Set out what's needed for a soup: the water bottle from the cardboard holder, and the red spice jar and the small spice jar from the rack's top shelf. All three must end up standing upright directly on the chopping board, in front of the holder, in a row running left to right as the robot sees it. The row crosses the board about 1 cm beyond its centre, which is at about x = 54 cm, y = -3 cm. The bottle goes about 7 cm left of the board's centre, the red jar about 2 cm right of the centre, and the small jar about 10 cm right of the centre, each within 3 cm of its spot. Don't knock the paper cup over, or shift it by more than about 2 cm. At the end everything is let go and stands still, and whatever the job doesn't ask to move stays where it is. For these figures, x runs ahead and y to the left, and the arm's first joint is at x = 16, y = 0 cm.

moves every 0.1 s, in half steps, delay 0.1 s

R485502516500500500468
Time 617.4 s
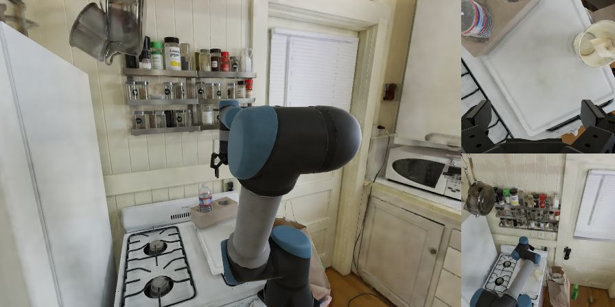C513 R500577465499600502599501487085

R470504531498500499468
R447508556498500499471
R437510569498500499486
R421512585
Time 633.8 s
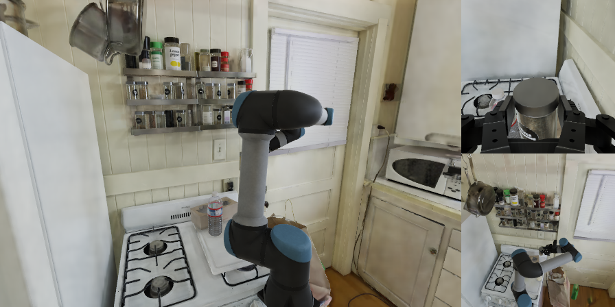C513 R519568503413537468465500594041

R499650468497460501490
R499650468497460501490
R499646473500466500490
R498644477500472500490
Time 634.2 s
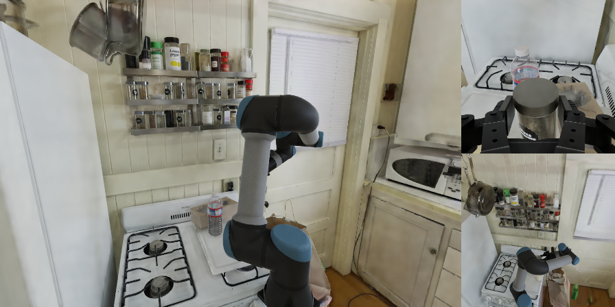C513 R519595497423536448444500583041

R499630487500484500490
R500618493497492501490
R499588497
R499568497
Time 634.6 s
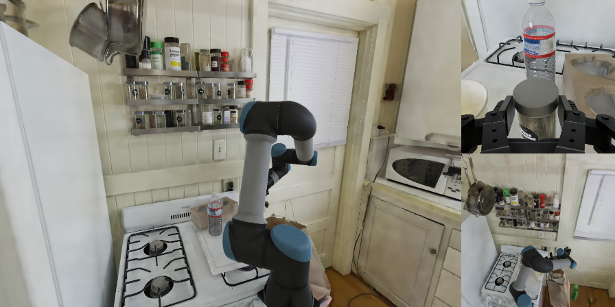C513 R519614496427536443438500579041

R499546497
R499538497
R499522497
R499510497
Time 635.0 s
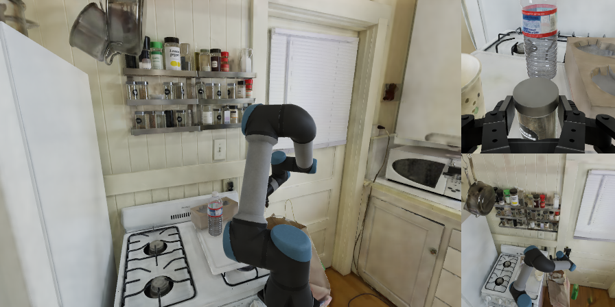C513 R519623496427536442438500579041

R499504497
R499502497
R499502497
R498502496
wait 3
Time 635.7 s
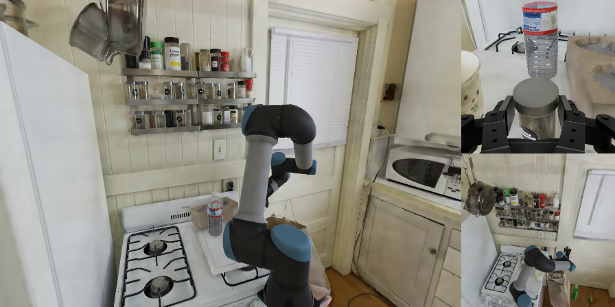C513 R519623496427536442438500578041

hold
R500500500500500500514
R500500500500500500511
R503484502500500500511
R507468504
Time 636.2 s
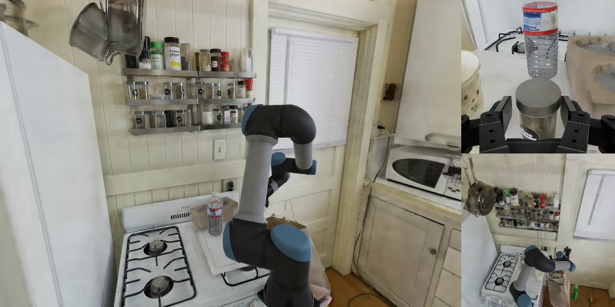C513 R519623496427536442438500578050

R512442510
R515426514
R512396518502510501500
R506378516502520501500
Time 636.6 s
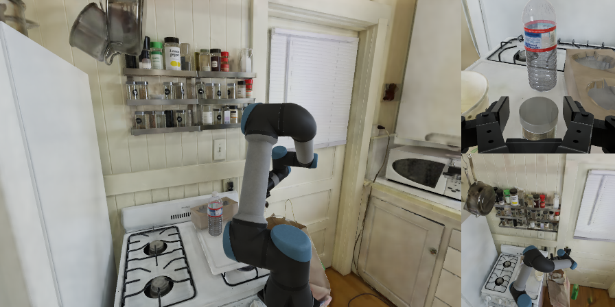C513 R520613497427535442438501579052

R501358517502530501500
R495352518500534500500
R492346519499536502500
R492348519499536502500
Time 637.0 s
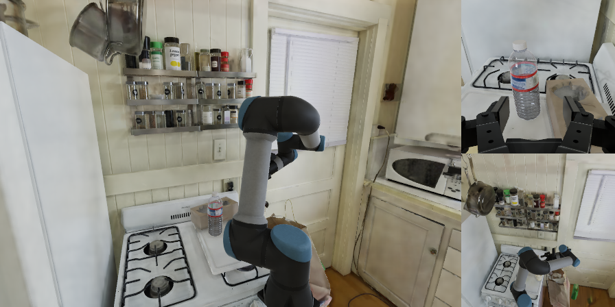C513 R519585500416534458455501590052

R494348517502536501500
R494348517502536501500
R494346517502536501500
R494346517501536503500
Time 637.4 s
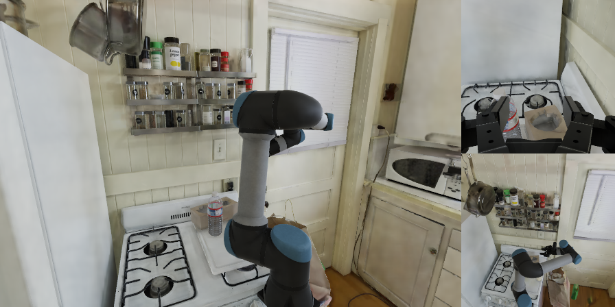C513 R518558503408532477476501597052

R495348516502538501500
R495348516501538503500
R494348517502538501500
R494346517501536503500
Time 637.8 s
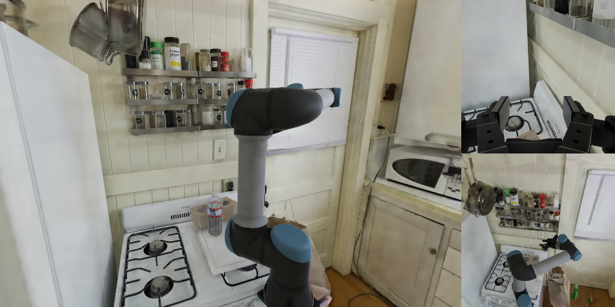C513 R517531507405530499499501600052

R493348515502536501500
R493348515501536503500
R493348515502536501500
R494346517502536501500
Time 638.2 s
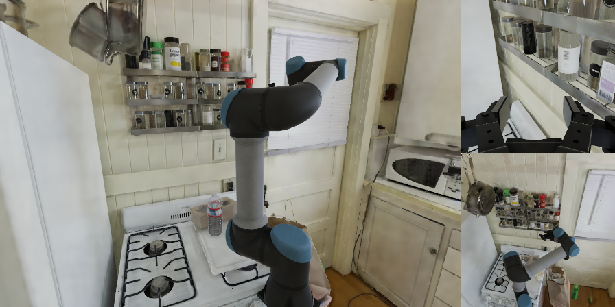C513 R515504510407529520522501598052

R494348520502536501500
R493350526503534502500
R492352535503532502500
R490352541502530501500
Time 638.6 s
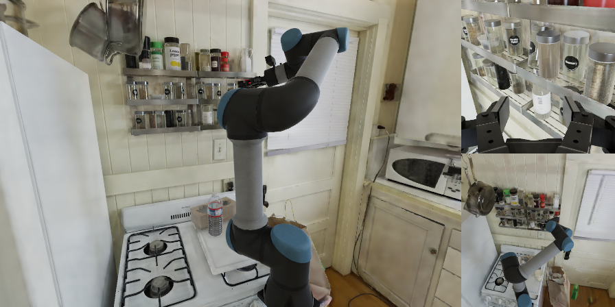C513 R514478515413528540542500591052

R487356549502530501500
R486358555502528501500
R485374557503522502500
R486388555502518501500
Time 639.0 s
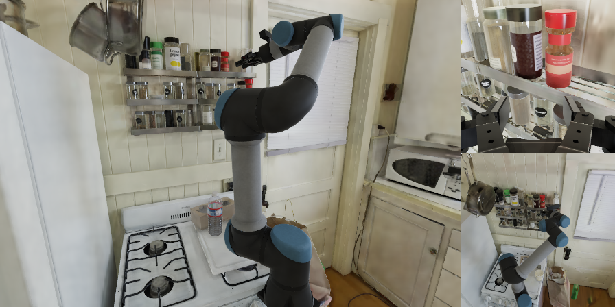C513 R513453525421527555557500582052

R488420545502512501500
R490440537500510500500
R495470518
R498484506
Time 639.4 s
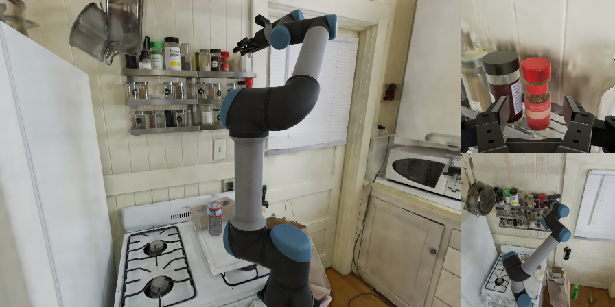C513 R511442532424526560562501578052

R499496497
R499496497
R499496497
R499496497
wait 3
R485498512500492500500
R471496526500484500500
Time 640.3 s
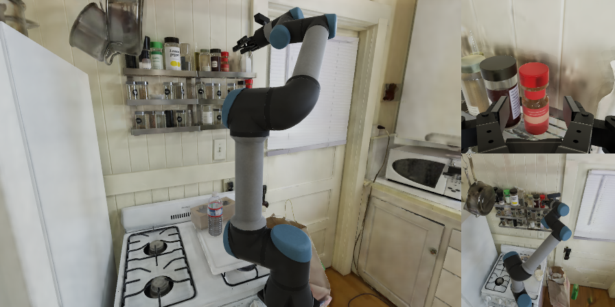C513 R511441533424527559562500579052

R455496540502478501500
R451496542502478501500
R453500536500486500500
R460502529500494500500
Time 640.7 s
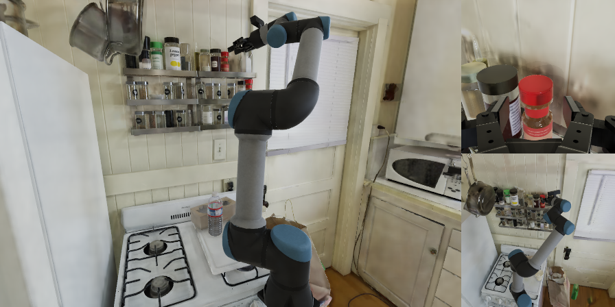C513 R502440540417526549551500586052

R467506522
R468508520
R480506513
R490506508
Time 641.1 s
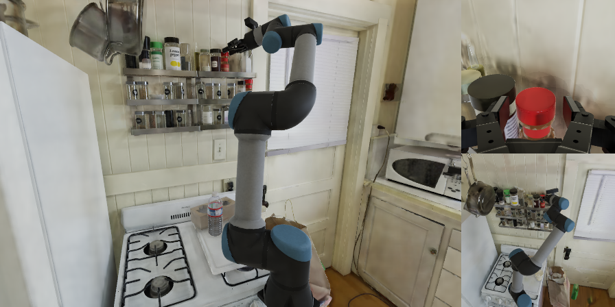C513 R497440543417526549551500586052

R500504504498500499460
R500502504498500499460
R500502504498500499460
R501504503500500500462
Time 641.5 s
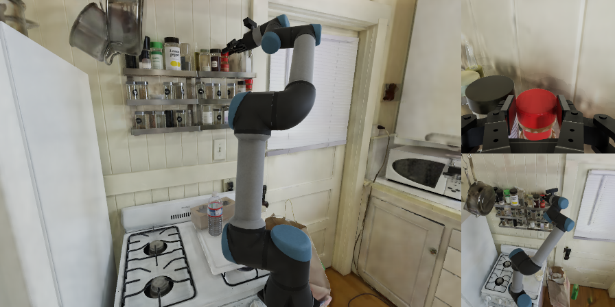C513 R497440543417526549551500586039

R499502502500500500461
R499504502500500500461
R501504503
hold
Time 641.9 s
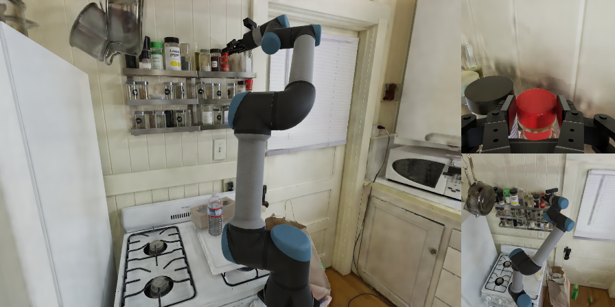C513 R497440543417526549551500586039

hold
hold
R504490500
R507476500
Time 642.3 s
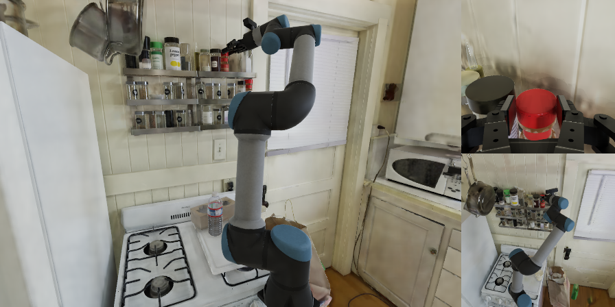C513 R497440543417526549551500586039

R520464491
R529460485
R546470473
R556482469500504500490
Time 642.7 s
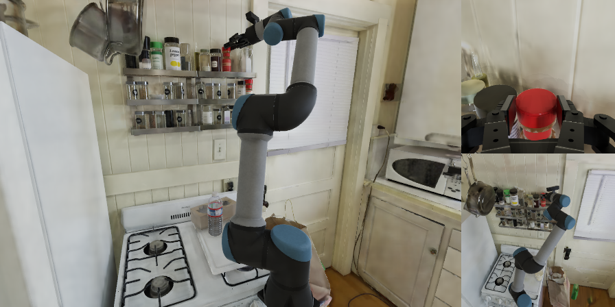C513 R500434541417526549551500586039

R570496462500510500490
R576498456500516500490
R567498455502514501490
R556496462502512501490
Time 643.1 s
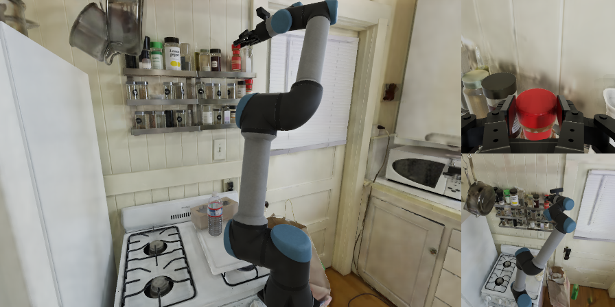C513 R514433533421526555558501582039

R530496479
R514496490
R499496497
R499496497
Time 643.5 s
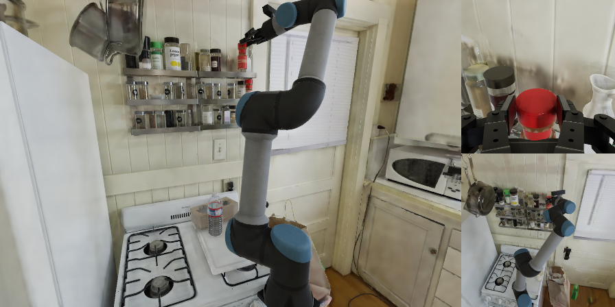C513 R518433531422526558560501580039

hold
hold
hold
hold
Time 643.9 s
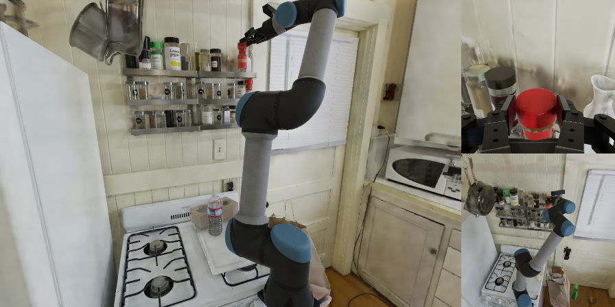C513 R518433531422526558560501580039

R498524492500494500490
R495548485500486500490
R492586471501476498490
R490604465501470498490
R488628456501466498490
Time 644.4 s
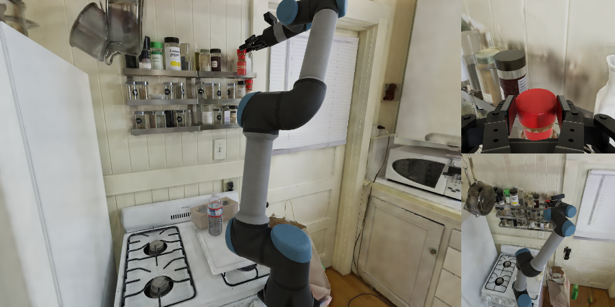C513 R517446526416526547549501587039

R489638455500462500490
R487646454500460500490
R486646452503460499490
R484646454501460498490
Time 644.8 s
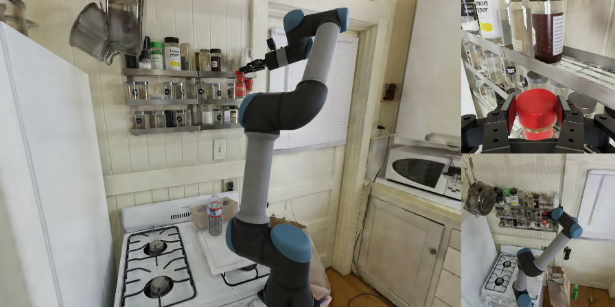C513 R515472519407526526527501596039

R483644453501460498490
R482646455500460500490
R481646456502460501490
R481646456500460500490
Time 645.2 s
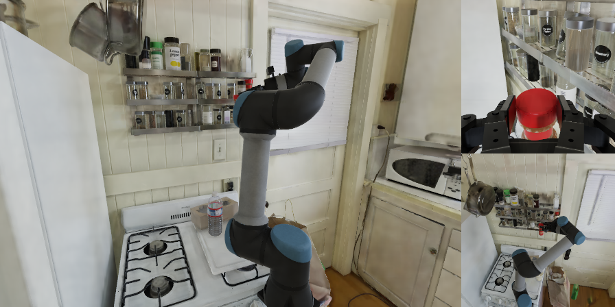C513 R513496512404526505506501600039

R479644458501458498490
R481646456500458500490
R482648458500458500490
R484648459500460500490
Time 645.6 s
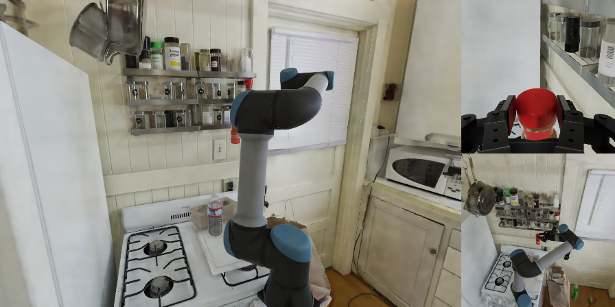C513 R510522505405526480480500598039

R483648460500460500490
R483648460500458500490
R483650460500458500490
R484650459500458500490
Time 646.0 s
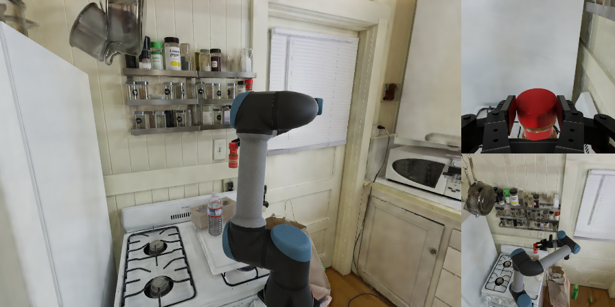C513 R507549498413526457456500590039

R484648459499460502490
R486648460497460501490
R486648460498460499490
R487646465500464500490
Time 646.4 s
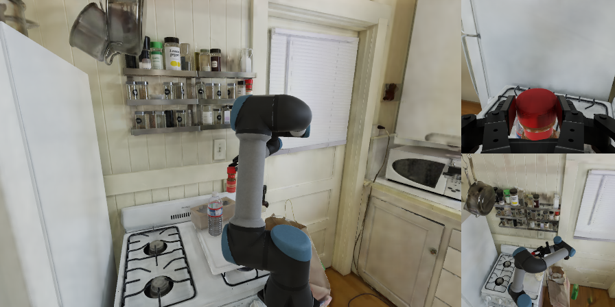C513 R504576491427526437435500576039

R488642471500470500490
R493630481499482502490
R496618488498490499490
R499590494
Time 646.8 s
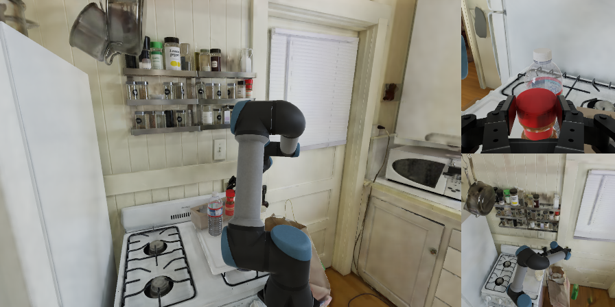C513 R503604487438526426423500564039

R498568496
R499546494
R499536494
R500520496
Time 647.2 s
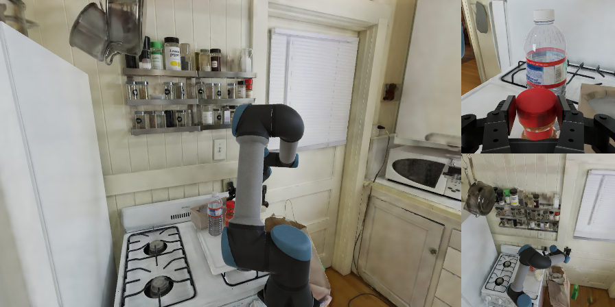C513 R503613487438526426423500564039

R499510497
R499502497
hold
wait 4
R498500499500500500514
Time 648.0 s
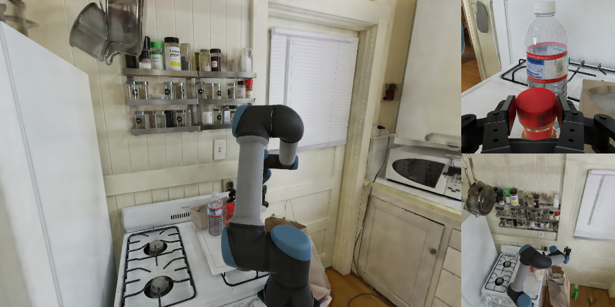C513 R503615486439526425423500564039

R498500499500500500513
R503482502500500500513
R506466506500500500507
R522438521503502499500
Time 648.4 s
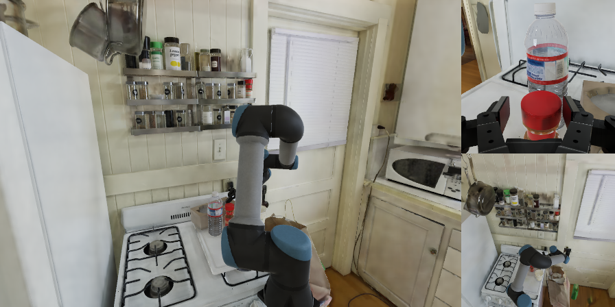C513 R503613486439526425423501563052

R538424534504504498500
R576424559508510495500
R601436575509512494500
R615448584510514492500
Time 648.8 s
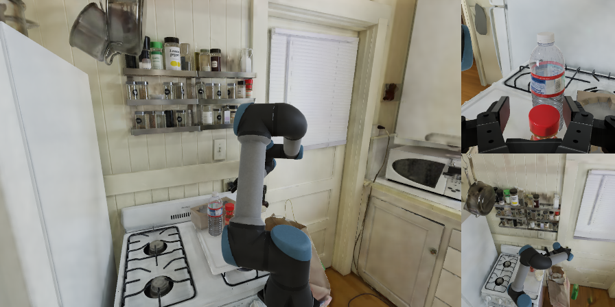C513 R514600495436529429426500567052

R608452580508514491500
R587462564507512493500
R570470550506508494500
R538484527
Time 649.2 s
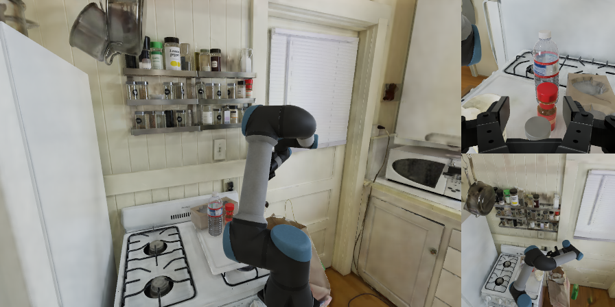C513 R530593507433535435431500572052

R517494511
hold
hold
hold
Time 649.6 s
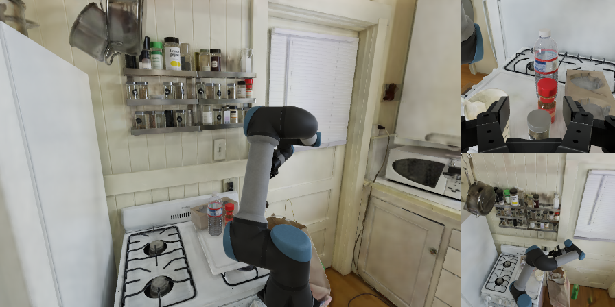C513 R532592509433536435431500572052

hold
hold
hold
hold
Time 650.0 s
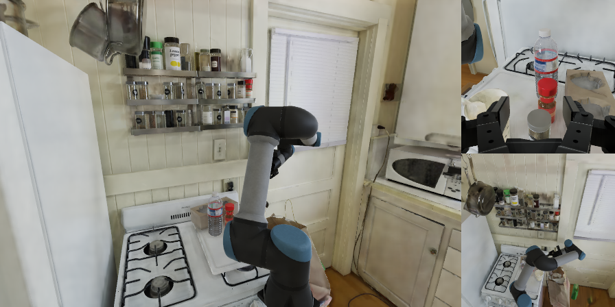C513 R532592509433536435431500572052

hold
hold
hold
hold
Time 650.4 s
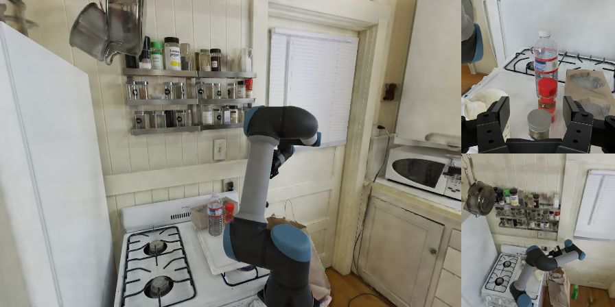C513 R532592509433536435431500572052

hold
hold
hold
hold
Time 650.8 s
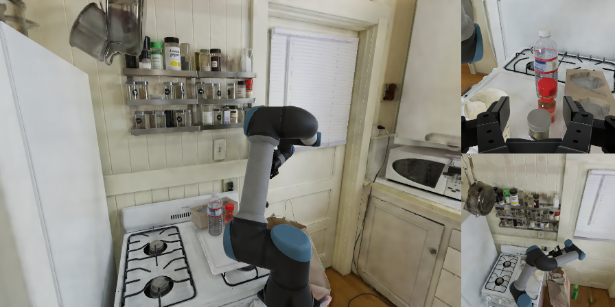C513 R532592509433536436431500572052

done
